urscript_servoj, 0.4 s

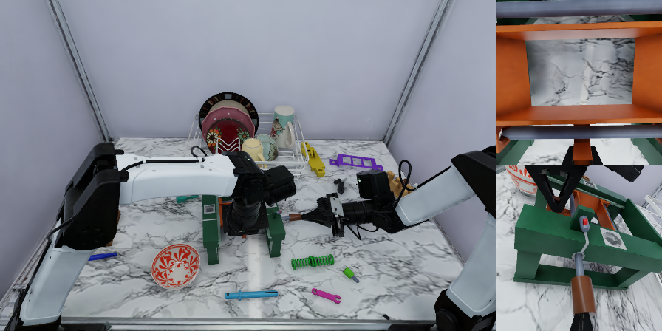R joints 19 100 31 31 -58 -57, 273 -154 84, 12 94 -32, 92 2 38, 0. L joints -65 127 108 -67 -14 -71, 233 13 85, 27 4 -96, 13 -99 0, 12. Camera -186 11 652, 77 -1 -64, 0 -100 2
servoj([0.3303, 1.7505, 0.5406, 0.5424, -1.0090, -0.9987]) # right
rq_move(255) # right
servoj([-1.1283, 2.2188, 1.8931, -1.1639, -0.2529, -1.2435]) # left
rq_move(223) # left

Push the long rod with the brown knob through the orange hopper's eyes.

servoj([0.3850, 1.7593, 0.5381, 0.6198, -0.9886, -0.9369]) # right
rq_move(255) # left
